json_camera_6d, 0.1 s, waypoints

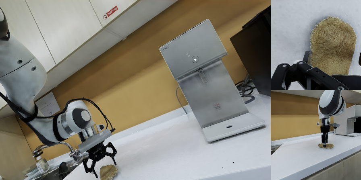R -129 370 610, 44 90 -2, -82 39 -42, 88. Camera 271, -45 -89 3
{"arm": {"position": [-0.129, 0.370, 0.610], "rotation": [0.370, -0.208, -0.905, -0.817, 0.391, -0.424], "gripper": 0.088}}

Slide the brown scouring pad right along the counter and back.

{"arm": {"position": [-0.125, 0.377, 0.614], "rotation": [0.354, -0.205, -0.913, -0.824, 0.394, -0.408], "gripper": 0.088}}
